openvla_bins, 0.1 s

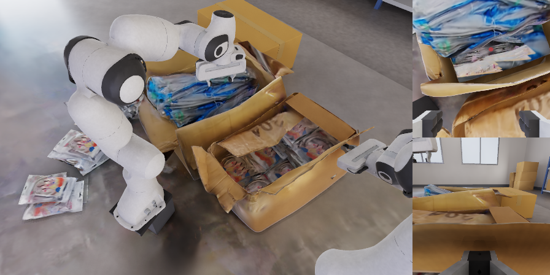R 564 39 1077, -48 -43 76, 86 -40 32, 0. L 59 -233 1100, 0 63 78, 95 -24 18, 76. Camera 1257, 0 -62 -78

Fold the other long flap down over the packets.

119 116 137 117 132 124 0 128 128 128 128 128 128 254
